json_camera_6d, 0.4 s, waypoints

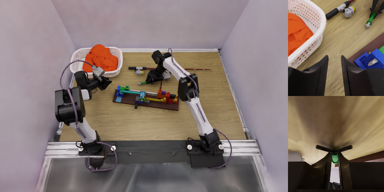R 29 -99 1120, -32 52 79, 25 85 -46, 11. L -228 -103 1026, 68 -48 55, 71 62 -34, 26. Camera 938, 1 -49 -87
{"right": {"position": [0.029, -0.099, 1.120], "rotation": [0.915, -0.051, 0.401, 0.248, 0.854, -0.457], "gripper": 0.011}, "left": {"position": [-0.228, -0.103, 1.026], "rotation": [0.178, -0.621, -0.763, 0.710, 0.618, -0.337], "gripper": 0.026}}

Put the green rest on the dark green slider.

{"right": {"position": [0.029, -0.108, 1.105], "rotation": [0.913, -0.053, 0.404, 0.248, 0.860, -0.447], "gripper": 0.000}, "left": {"position": [-0.228, -0.103, 1.026], "rotation": [0.178, -0.621, -0.763, 0.710, 0.618, -0.337], "gripper": 0.027}}
